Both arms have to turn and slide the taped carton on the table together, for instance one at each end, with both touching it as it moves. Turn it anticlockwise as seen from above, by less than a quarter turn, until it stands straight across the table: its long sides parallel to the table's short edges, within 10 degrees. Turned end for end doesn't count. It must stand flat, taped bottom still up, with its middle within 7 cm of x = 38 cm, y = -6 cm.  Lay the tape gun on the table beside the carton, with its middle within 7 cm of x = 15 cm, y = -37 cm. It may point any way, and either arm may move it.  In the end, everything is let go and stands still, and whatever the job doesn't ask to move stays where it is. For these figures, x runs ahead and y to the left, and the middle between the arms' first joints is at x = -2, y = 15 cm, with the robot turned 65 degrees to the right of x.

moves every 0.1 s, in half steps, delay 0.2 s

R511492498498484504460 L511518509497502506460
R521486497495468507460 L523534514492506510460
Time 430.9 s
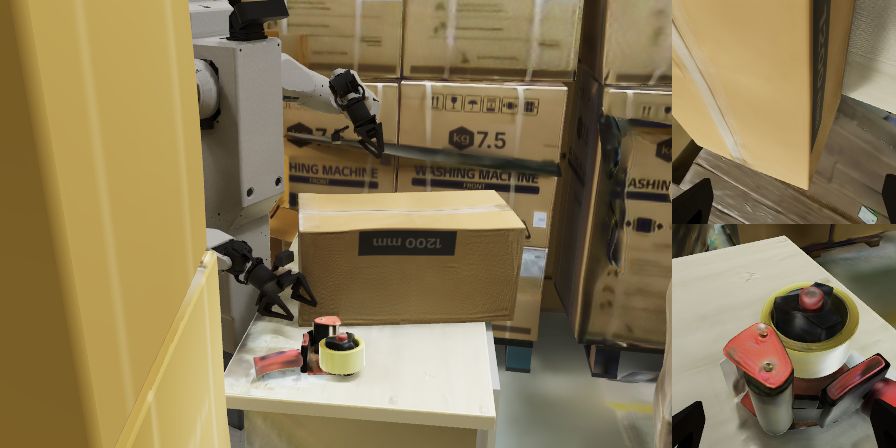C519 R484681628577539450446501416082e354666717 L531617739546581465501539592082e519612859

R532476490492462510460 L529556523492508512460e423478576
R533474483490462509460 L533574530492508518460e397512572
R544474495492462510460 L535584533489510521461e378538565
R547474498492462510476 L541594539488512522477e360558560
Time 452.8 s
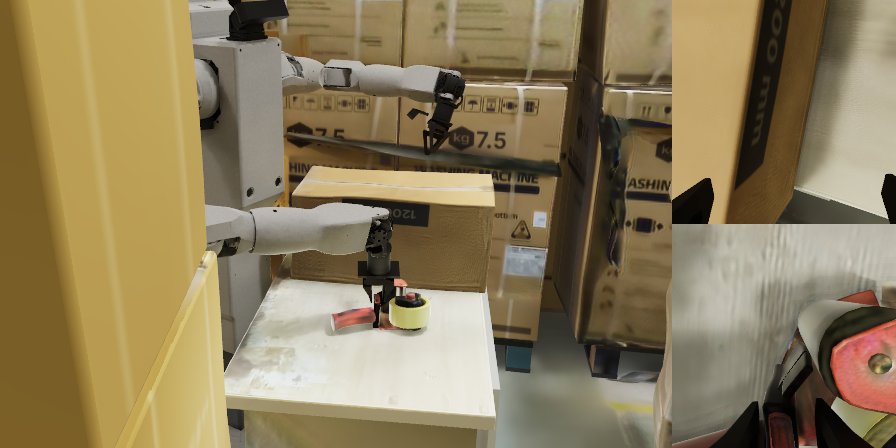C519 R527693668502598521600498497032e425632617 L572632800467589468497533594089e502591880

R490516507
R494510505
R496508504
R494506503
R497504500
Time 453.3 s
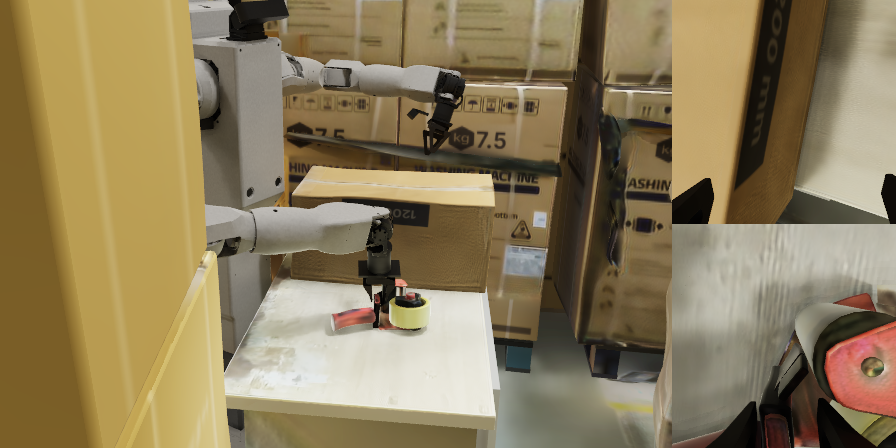C519 R527694668502598521600498498032e426632617 L572632800467589468497533594089e502591880

R497504500
hold
hold
hold
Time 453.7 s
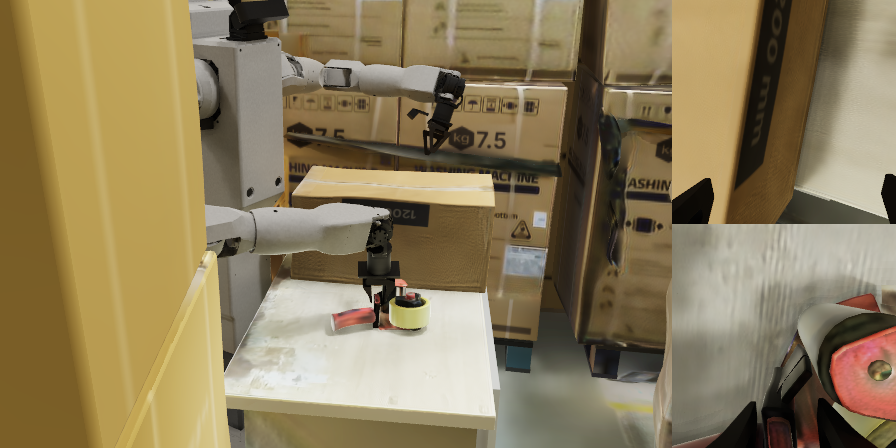C519 R527694668502598521600499498032e426632617 L572632800467589468497533594089e502591880

hold
R500472500
R500444500
R503412500
R510388491
R510380464497502494540
R503386441497502497540
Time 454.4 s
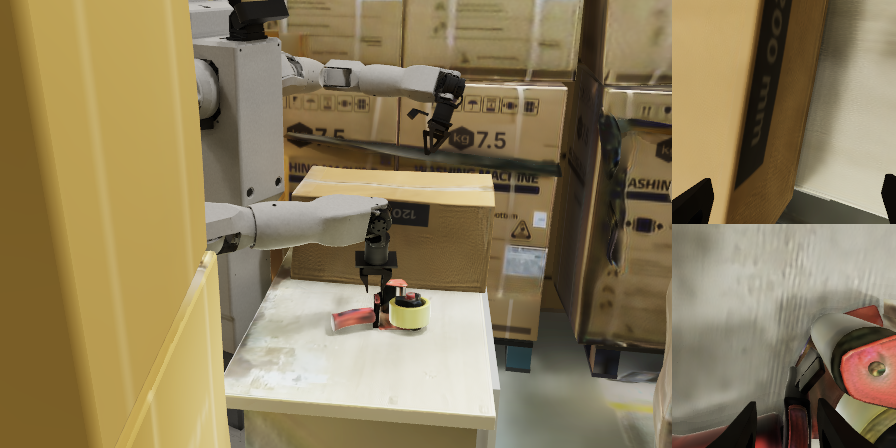C519 R525679669500598522600500500039e426627614 L572632800467589468497533594089e502591880

R499434452499502499540e492446464
R503474473497502497524e497466479
R500496492497500500513
hold
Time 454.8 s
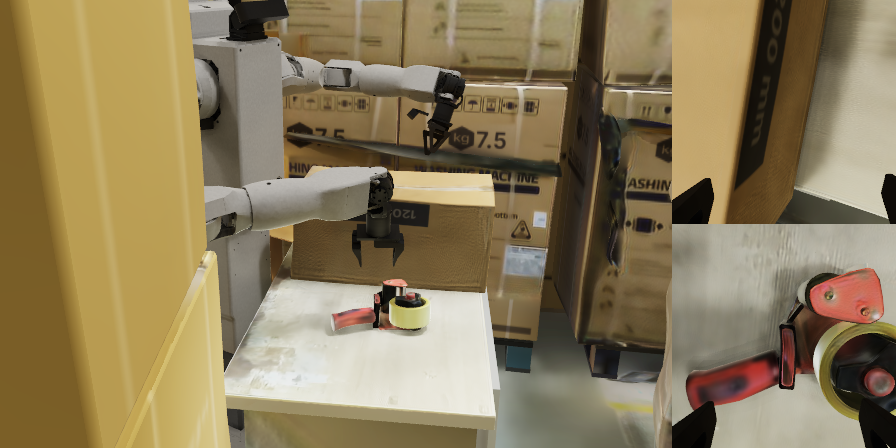C519 R526667661502598521600499498085e426620609 L572632800467589468497533594089e502591880

hold
R503498500
hold
hold
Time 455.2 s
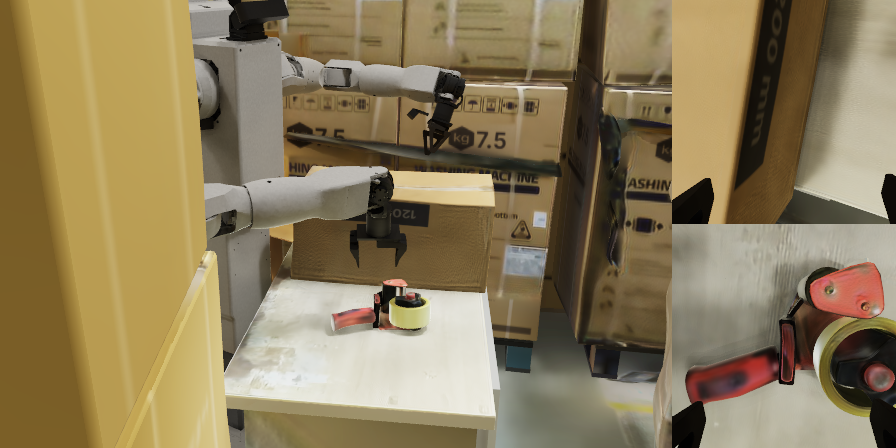C519 R526667662501598521600500499088e426619609 L572632800467589468497533594089e502591880

hold
hold
hold
hold
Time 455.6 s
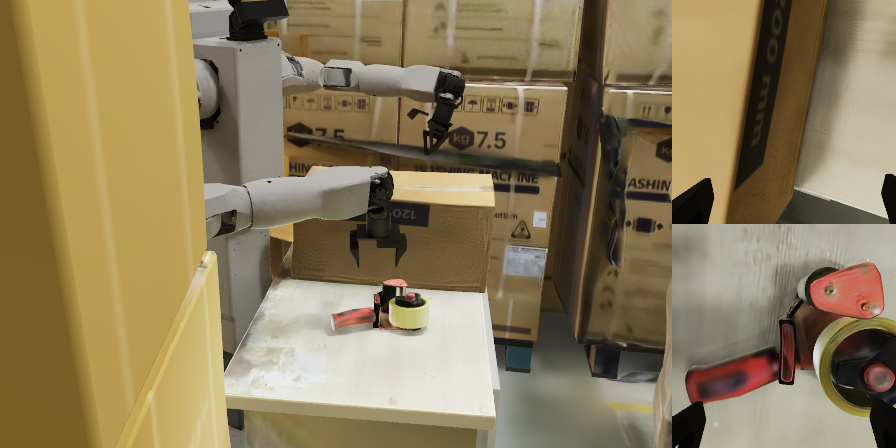C519 R526667662501598521600500499088e426619609 L572632800467589468497533594089e502591880

hold
hold
hold
hold
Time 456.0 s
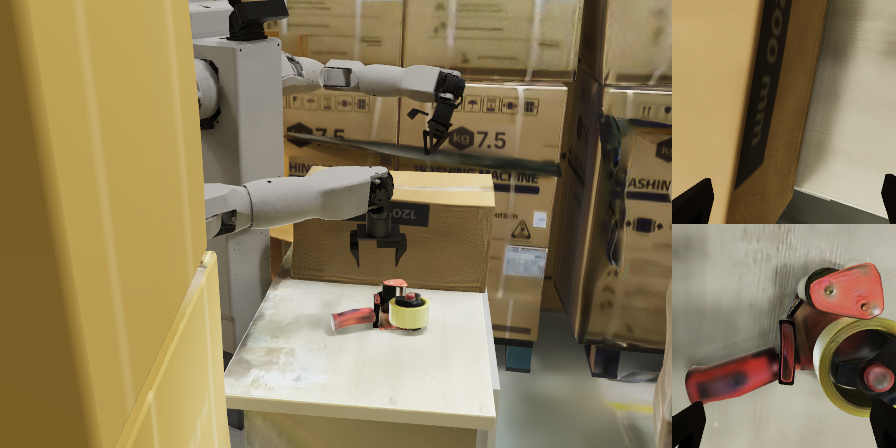C519 R526667662501598521600500499088e426619609 L572632800467589468497533594089e502591880

hold
hold
hold
hold
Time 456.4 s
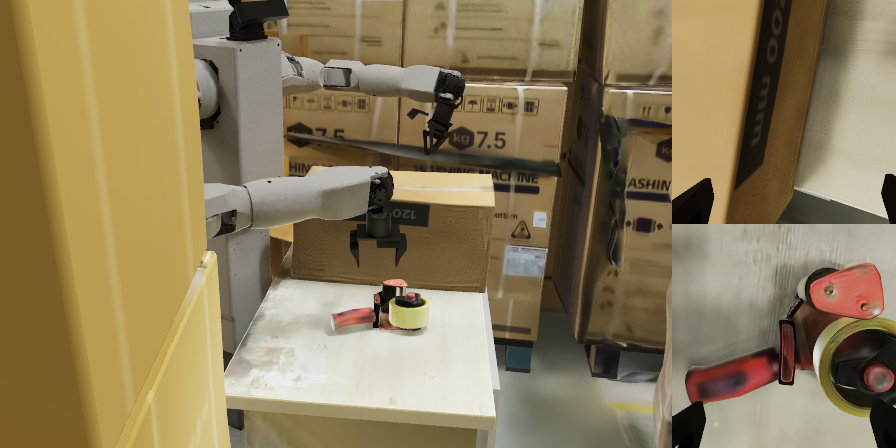C519 R526667662501598521600500499088e426619609 L572632800467589468497533594089e502591880

done
